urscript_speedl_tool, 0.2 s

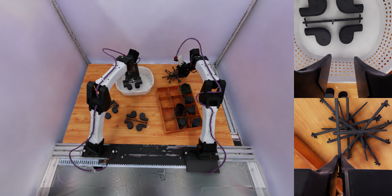R 234 768 649, -51 78 36, 59 1 81, 5. L -107 728 593, 1 89 46, 98 -10 19, 40. Camera 853, -2 86 51, 100 2 0

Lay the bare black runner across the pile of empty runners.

speedl(in_tool([-0.030, 0.017, 0.040, -0.05, 0.00, 0.06]), a=5) # right
rq_move(255) # right
speedl(in_tool([0.012, -0.009, 0.016, 0.10, 0.11, 0.03]), a=5) # left
rq_move(140) # left
